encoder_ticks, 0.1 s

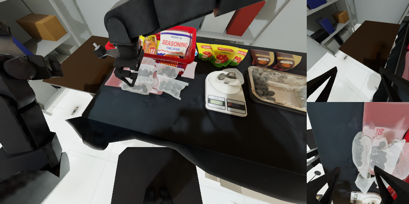R joints -103 0 110 -90 -105 -3 69, 490 101 109, 0 1 -100, 99 -13 0, 81. L joints 11 -27 19 127 10 6 -89, 497 421 147, 75 38 -54, 34 -92 -18, 99. Torso joints 140. Base. Camera 217 25 380, 51 0 -86, 1 -100 0
873,2045,3305,1020,852,2016,2835,81,2176,1738,2259,3490,2163,2120,1037,99,140,0,0,2048

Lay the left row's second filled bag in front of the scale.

880,2045,3321,1025,869,2015,2818,82,2176,1738,2259,3490,2163,2120,1037,99,140,0,0,2048
